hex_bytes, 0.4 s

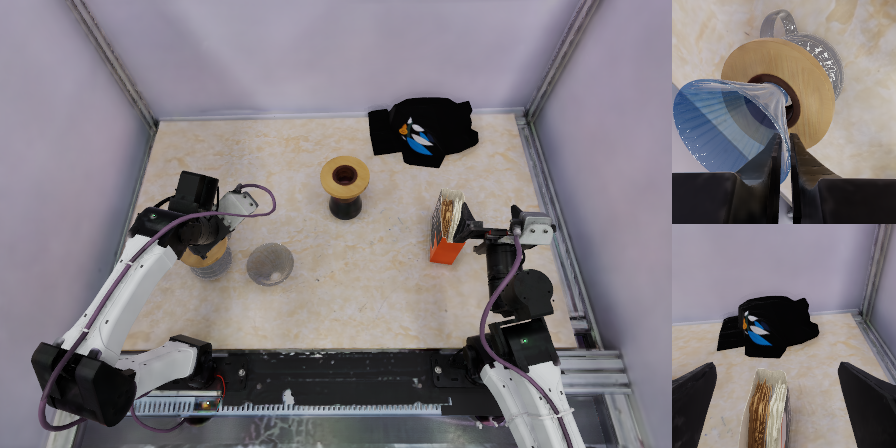R 265 670 401, 5 -19 98, 100 7 -3, 91. L -317 787 407, -4 88 48, 63 39 -67, 5. Camera 955, -3 87 49, 100 4 0

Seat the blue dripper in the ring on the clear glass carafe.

8008008008008008000007F97FE80B809803804FFF
